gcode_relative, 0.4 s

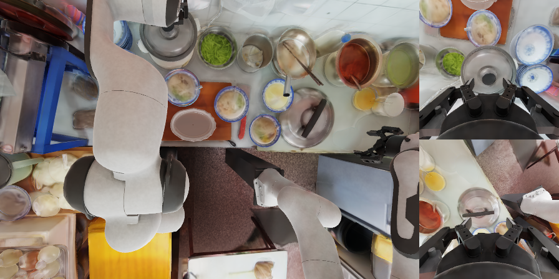R 255 -508 350, -1 0 -100, -82 58 1, 85. L 666 242 278, -1 0 -100, -14 99 0, 72. Camera 318 185 969, -9 -14 -99, 2 -99 14

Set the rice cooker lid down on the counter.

T2 G91 G1 X2.5 Y0.7 Z-22.7 A0.0 B0.0 C0.0 S72.0
